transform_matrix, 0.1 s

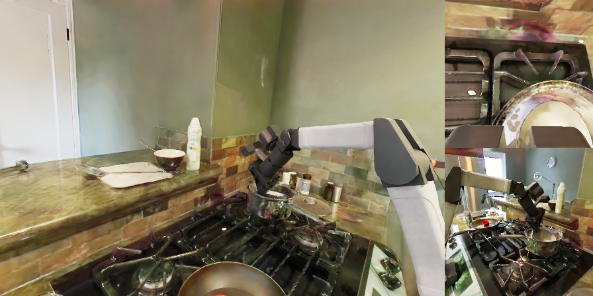R 474 -156 132, 58 -14 -80, -4 -99 15, 2. Camera 150 488 432, 61 -77 -20, -77 -64 8
matrix: 0.815 -0.037 0.579 0.474 0.056 -0.988 -0.143 -0.156 0.577 0.149 -0.803 0.132; gripper: 0.002

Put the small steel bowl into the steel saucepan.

matrix: 0.812 -0.039 0.582 0.475 0.059 -0.987 -0.148 -0.156 0.581 0.154 -0.799 0.133; gripper: 0.016
